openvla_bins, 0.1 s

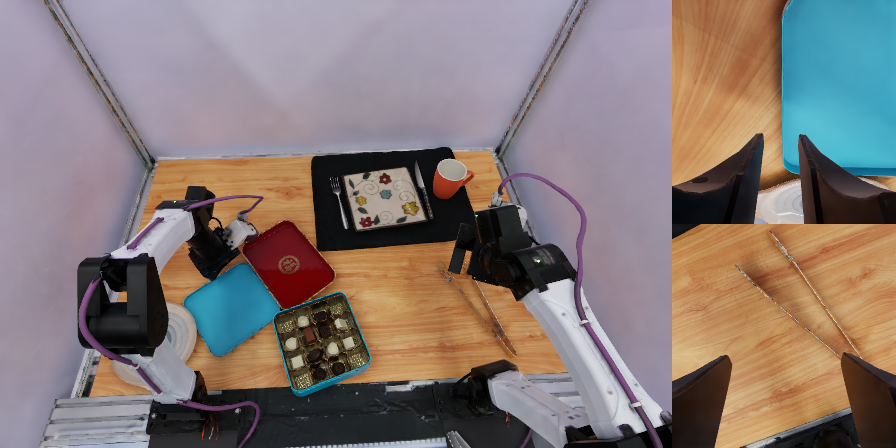R 304 95 767, 20 -3 98, 95 25 -19, 84. L -311 119 905, 9 47 88, 62 66 -42, 27. Camera 874, 1 -55 -83

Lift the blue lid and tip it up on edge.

128 128 128 128 128 128 255 128 128 128 129 128 128 78
